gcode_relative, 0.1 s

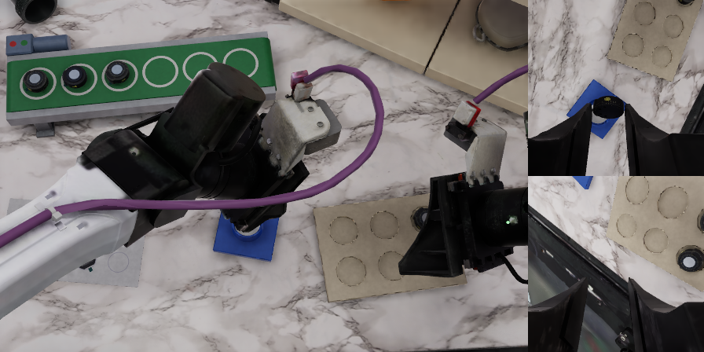R 209 -161 121, 13 67 -73, 35 -72 -59, 43. L 276 5 121, 25 -64 -73, -87 -48 12, 30. Camera 23 18 853, 35 0 -94, 3 -100 1

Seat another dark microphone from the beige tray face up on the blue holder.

T1 G91 G1 X-4.1 Y-3.5 Z-0.9 A-3.8 B-1.4 C0.8 S43.6
T2 G91 G1 X0.8 Y1.5 Z-2.9 A3.5 B2.1 C1.2 S0.0
